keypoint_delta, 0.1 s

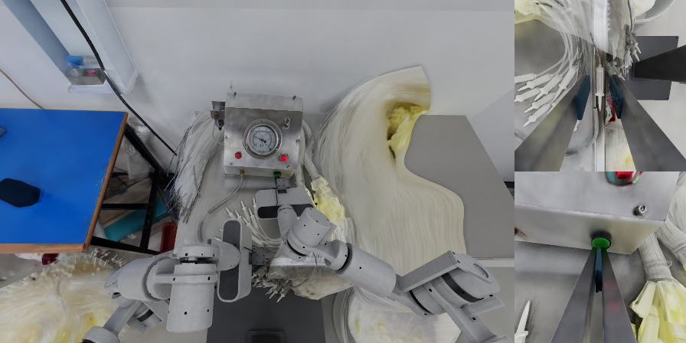R 70 678 292, -4 62 78, 100 -1 6, 0. L -13 649 30, 26 97 1, -1 1 -100, 25. Base. Camera 715, 0 90 44, 100 0 0

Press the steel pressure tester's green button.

R501500503499501499499501499 L500500500500500496500500505 B500500500
